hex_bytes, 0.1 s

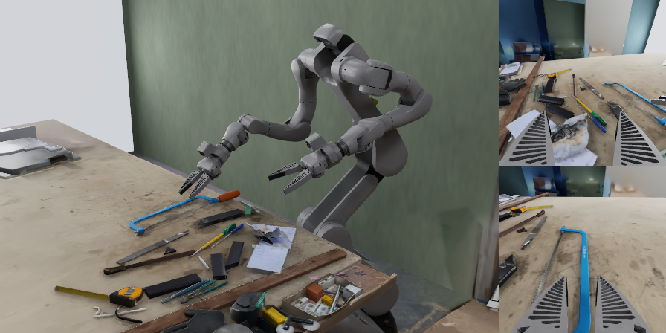R -246 789 1854, -59 56 -59, -71 0 71, 53. L 98 652 1613, -86 39 -33, -36 0 93, 119. Camera 835, 0 34 94, 100 0 0

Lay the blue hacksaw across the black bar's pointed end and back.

7EE80A80D8008008008E980080080080080080001B
